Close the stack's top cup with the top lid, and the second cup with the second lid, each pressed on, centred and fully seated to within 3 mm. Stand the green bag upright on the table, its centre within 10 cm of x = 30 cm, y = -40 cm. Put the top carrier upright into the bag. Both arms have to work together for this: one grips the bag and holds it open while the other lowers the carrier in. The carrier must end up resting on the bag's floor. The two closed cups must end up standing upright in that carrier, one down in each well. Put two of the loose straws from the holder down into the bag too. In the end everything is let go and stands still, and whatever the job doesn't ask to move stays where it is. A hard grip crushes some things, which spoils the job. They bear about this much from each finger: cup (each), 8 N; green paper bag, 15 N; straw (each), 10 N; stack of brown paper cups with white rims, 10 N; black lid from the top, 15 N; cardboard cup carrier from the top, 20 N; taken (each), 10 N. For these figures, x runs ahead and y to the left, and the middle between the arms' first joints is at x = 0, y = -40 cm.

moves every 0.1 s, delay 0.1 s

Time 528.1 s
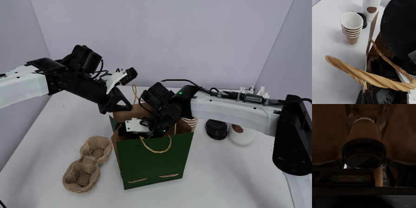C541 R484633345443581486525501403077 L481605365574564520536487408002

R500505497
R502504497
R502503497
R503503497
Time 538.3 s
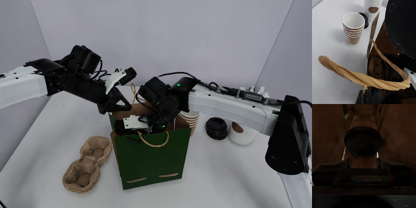C541 R486627345447583483527498404047 L480605365574564522538488408003

R526457506499499504500 L503499495503501501500
R526459503498500502500 L504499493503501501500
R526459501497501500500 L504499492504501501500
R522462501497502500500 L505499492504501500500
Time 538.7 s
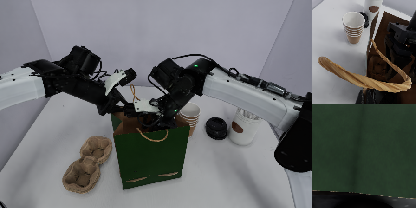C541 R493614349444582486526501404047 L480604364573564523538490408003

R526463502496506499500 L505499491505501501500
R530469502495510497500 L506499491506501501500
R530472503495512496500 L506500491506501501500
R536472506496518497500 L506500494504501500500
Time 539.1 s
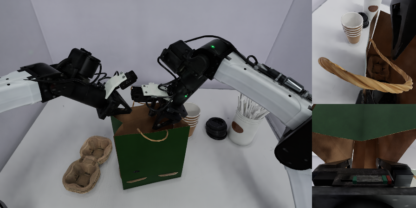C541 R498602350443582488522502403047 L480604361572564526538495408002

R542474509497524498500 L505500498
R535485508497521498500 L505500500
R537489511497524498500 L504500500
R533494516497526499500 L505500500
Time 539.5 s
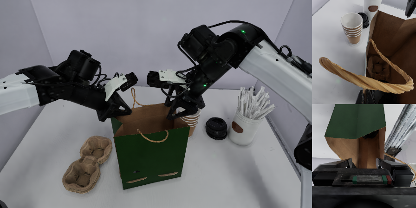C541 R509592350442582497506501400047 L481604360572564527538497408002

R536502521496529498500 L505500500
R538501525497532498500 L505500500
R536500527499533499500 L504500500
R533503527499533500500 L504500500
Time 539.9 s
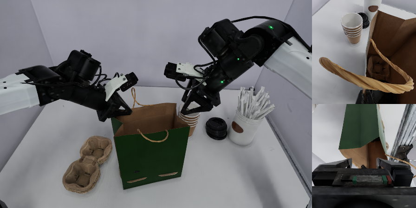C541 R520589352445583509483499402047 L481604360572564528538497408002

R531509529499534499540 L503500500
R530513531498534499540 L503500500
R529516533499534499528 L502500501
R528519534499534499500
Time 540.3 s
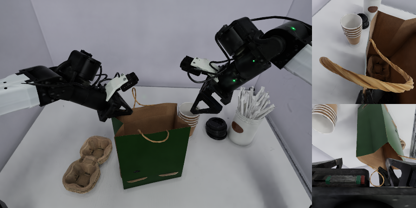C541 R530589357450584523456499410086 L481604360572564528538498407002

R527520534498535499500
R525519535498535500500
R523520535497535500500
R523522534496535499500
